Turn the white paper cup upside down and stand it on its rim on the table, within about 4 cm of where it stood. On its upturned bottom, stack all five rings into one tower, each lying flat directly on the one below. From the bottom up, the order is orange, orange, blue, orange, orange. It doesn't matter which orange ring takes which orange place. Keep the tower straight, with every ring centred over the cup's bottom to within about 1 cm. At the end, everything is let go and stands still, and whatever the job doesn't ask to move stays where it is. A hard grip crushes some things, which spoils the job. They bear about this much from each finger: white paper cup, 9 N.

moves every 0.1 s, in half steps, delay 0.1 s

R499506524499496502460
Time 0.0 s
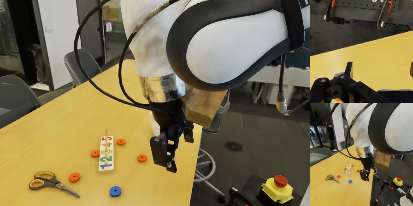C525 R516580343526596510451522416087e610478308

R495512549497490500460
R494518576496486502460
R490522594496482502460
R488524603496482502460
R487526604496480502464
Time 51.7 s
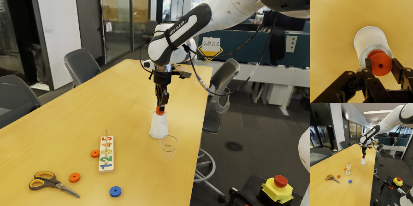C525 R506608459499600500525500403036e574492373

R498510509
R498508509
R498506509
R498502509
R497498508500500497519
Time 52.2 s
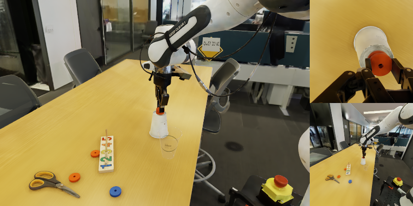C525 R506609459499600500525500403036e574493374

R498498506500500497519
R500498503500500497519
R501500498500500497513
R504500495
R504498495
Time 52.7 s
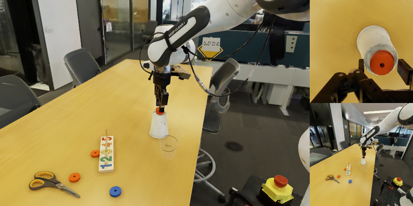C525 R506609461499600500525500403055e574494375

R504498495
R502498497
hold
hold
hold
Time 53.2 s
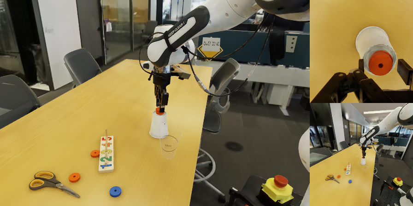C525 R506609460500600500525500403055e573493374

hold
R499476494
R497454490
R487452465
R478460437
R469474413
R469488397
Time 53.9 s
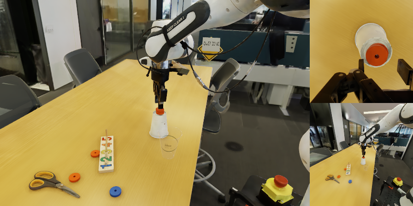C525 R503604458501600500525500403055e573492372

R471496391
R474498393
R473498398
R474498401
R472500399501502506500
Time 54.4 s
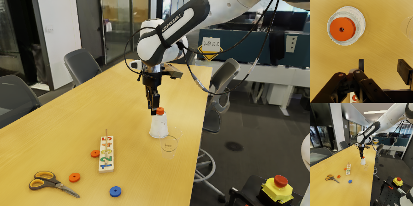C525 R496603441503600499526499403055e572487364

R472500399501502506500
R471502401502502507500
R471502401501502508500
R472506402501502508500
R474508403499502507500
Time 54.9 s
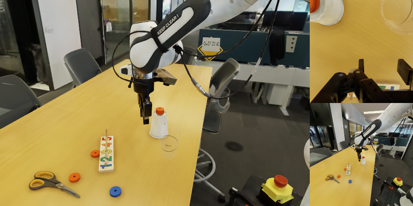C525 R490604424503600500526499403055e571484358

R474510403501502506500
R474514403501502506500
R473516405502502507500
R474520406501502508500
R476524410502502507500
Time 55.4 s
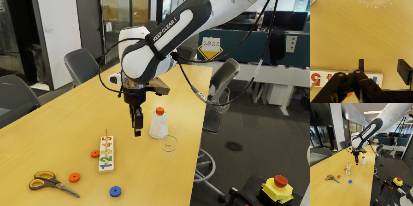C525 R483607408503600499527499404055e570483353

R478528412501504506500
R477534416501502506500
R477540419501502506500
R478548424
R477558429
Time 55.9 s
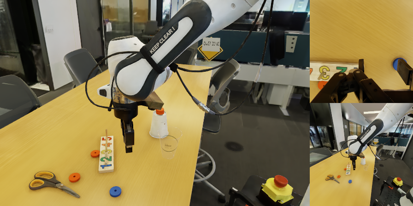C525 R478612392502600499526498403055e568483351

R476566433
R474570436
R480556454
R482550461
R483544466
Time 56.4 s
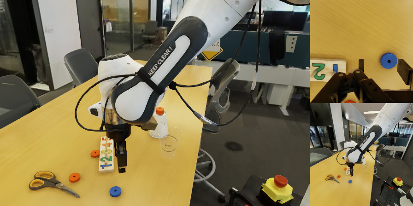C525 R474622380503600499526499403055e563485352

R485542468
R487536472
R489532476
R490528480
R491524483
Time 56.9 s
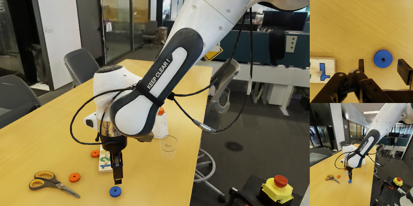C525 R472628375503600499526499403055e559488354

R492522484
R492522484
R491522485
R491520485
R493516489
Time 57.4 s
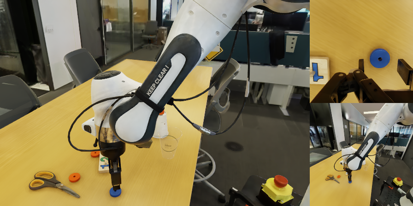C525 R471631373503600500526499403055e558489354

R493512492
R495508496
R494506498
R494506498
R494506498
R497506498
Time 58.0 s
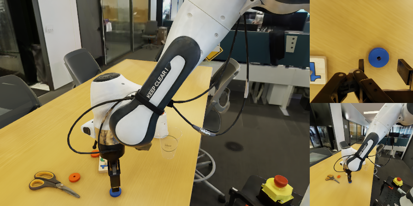C525 R470632372501600500526499403055e557489355

R502506497
R504504498
R504500498
hold
hold
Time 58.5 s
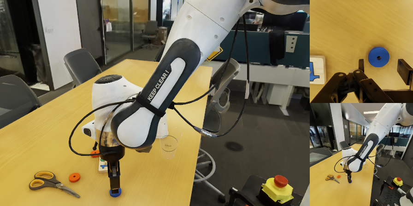C525 R470633372500600499526499403055e556490355

hold
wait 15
R503514500
R504526498
R503534500
R499540502
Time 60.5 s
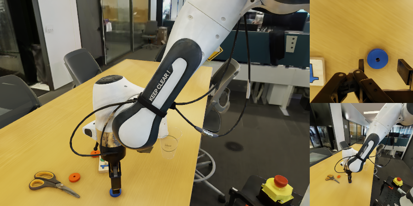C525 R471633371501600500525500403055e557490355

R494540501
R492538501
R488530499
R487522500
R487518500
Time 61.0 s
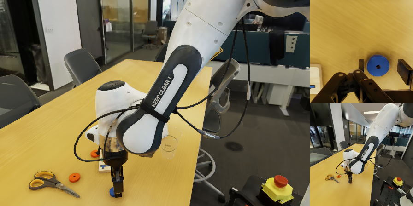C525 R472637371501600500525499403055e555491356

R486516502
R486516502
R489514501
R489510501
R490506503
